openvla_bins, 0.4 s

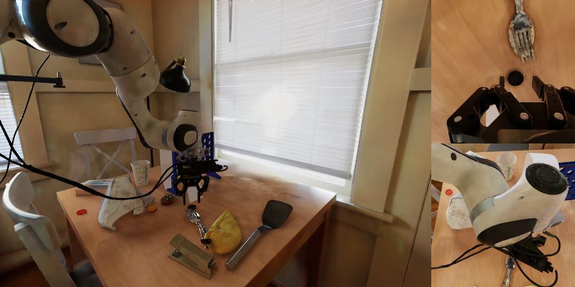R -93 222 813, -1 97 22, -96 5 -26, 52. Camera 434, 0 -97 -23

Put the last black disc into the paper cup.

128 136 130 128 128 128 151
